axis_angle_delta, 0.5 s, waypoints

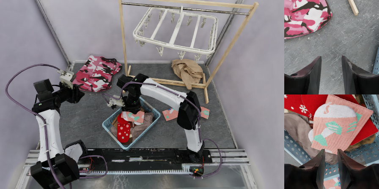R 217 28 142, -11 27 -96, 97 24 -4, 21. L 278 312 237, 81 -39 -43, -43 -90 1, 32. Camera -193 1 891, 57 -2 -82, -1 -100 2

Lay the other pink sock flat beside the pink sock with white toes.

right position: -0.1 2.6 0.9; rotation: 0.20 -0.53 -0.82 1.8; gripper: 2.0
left position: 0.0 0.0 0.0; rotation: 0.82 -0.49 -0.29 0.1; gripper: 3.1
